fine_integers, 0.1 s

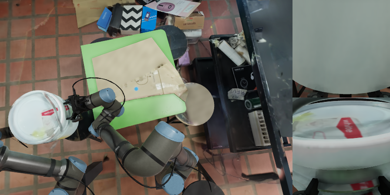R 460 257 230, -12 89 -43, 99 14 0, 87. L 426 491 -41, 13 -96 -24, -99 -14 0, 61. Camera 296 -139 1227, 20 -7 -98, -11 -99 5
45955,25694,23004,-14069,-16087,-8813,8728,42564,49060,-4114,14938,-13032,11749,6140

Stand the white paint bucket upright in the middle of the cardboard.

45867,25786,23790,-14035,-16099,-8830,8698,42551,48958,-3093,14913,-12996,11774,6178
